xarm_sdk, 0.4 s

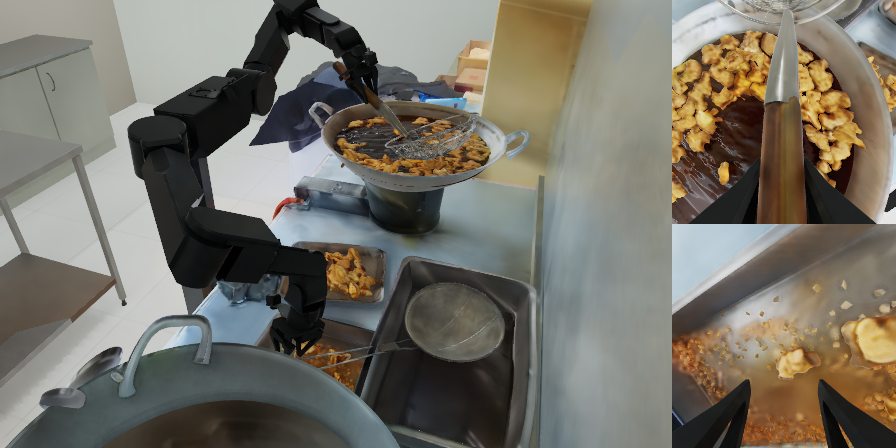R 354 -342 70, -17 -26 -95, 42 85 -31, 53. L 336 293 435, 52 -20 -83, -62 -75 -21, 30. Camera 698 -1001 924, -28 78 -56, 94 34 0
right.set_servo_cartesian([354.3, -342.4, 69.9, -161.8, -2.1, 153.1])
right.set_gripper_position(453)
left.set_servo_cartesian([335.7, 292.9, 435.2, -165.8, -31.1, -46.9])
left.set_gripper_position(257)

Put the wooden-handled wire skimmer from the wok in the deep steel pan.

right.set_servo_cartesian([354.2, -342.4, 69.7, -161.8, -2.1, 153.1])
right.set_gripper_position(465)
left.set_servo_cartesian([348.1, 241.6, 422.6, -165.4, -30.4, -48.6])
left.set_gripper_position(0)
